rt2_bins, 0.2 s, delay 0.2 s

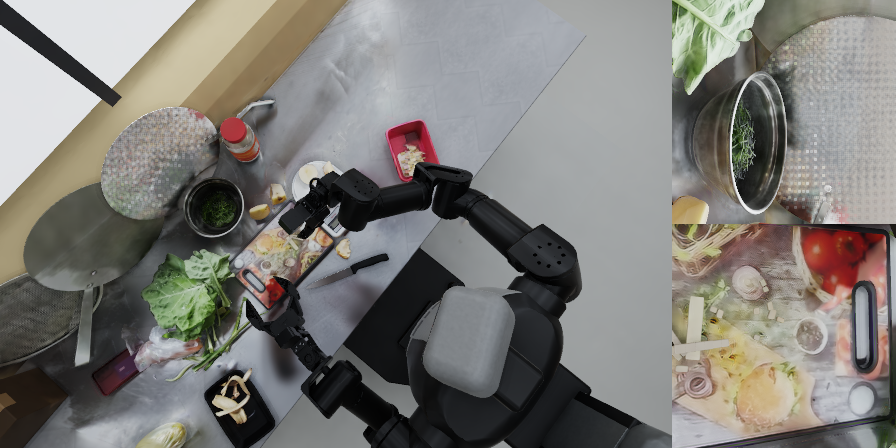R 508 30 101, 10 50 -86, 99 -13 4, 21. L 483 217 144, 95 -16 -26, -17 -99 0, 92. Camera 341 45 1191, 8 -10 -99, -77 -63 0

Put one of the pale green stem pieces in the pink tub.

0 130 132 123 126 129 132 200 128 128 128 128 128 128 0
